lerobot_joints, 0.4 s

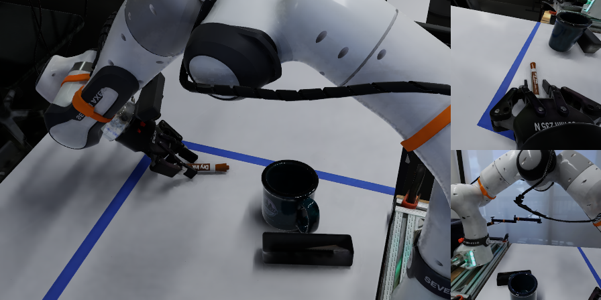R joints -2 60 -17 -77 -11 94 -30, 490 -239 16, -71 -25 -66, -33 94 0, 45. Camera 134 629 828, 24 -73 -64, -95 -31 0
{"j1.pos": -2.2, "j2.pos": 60.1, "j3.pos": -16.7, "j4.pos": -76.8, "j5.pos": -10.7, "j6.pos": 93.9, "j7.pos": -30.0, "grip.pos": 51}

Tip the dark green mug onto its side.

{"j1.pos": -1.7, "j2.pos": 48.9, "j3.pos": -17.5, "j4.pos": -85.4, "j5.pos": -10.4, "j6.pos": 92.2, "j7.pos": -29.3, "grip.pos": 64}
